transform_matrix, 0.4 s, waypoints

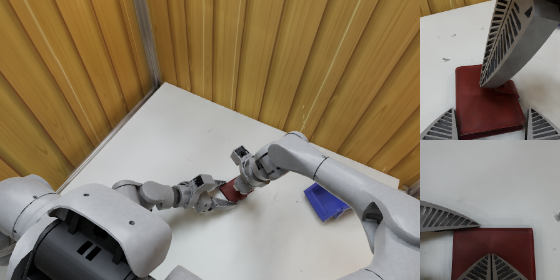R 442 -11 43, 13 27 -95, 90 -43 0, 0. L 409 12 17, 63 -47 -61, -60 -80 0, 82. Camera -6 -150 974, 50 29 -81, 50 -87 0
right matrix: 0.412 0.902 0.130 0.442 0.861 -0.432 0.270 -0.011 0.300 0.001 -0.954 0.043; gripper: 0.000
left matrix: 0.494 -0.597 0.632 0.409 -0.365 -0.802 -0.472 0.012 0.789 0.003 -0.614 0.017; gripper: 0.082

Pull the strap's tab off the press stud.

right matrix: 0.412 0.902 0.128 0.436 0.865 -0.431 0.258 -0.025 0.288 0.004 -0.958 0.058
left matrix: 0.497 -0.593 0.634 0.410 -0.370 -0.805 -0.463 0.016 0.785 -0.005 -0.620 0.014; gripper: 0.068
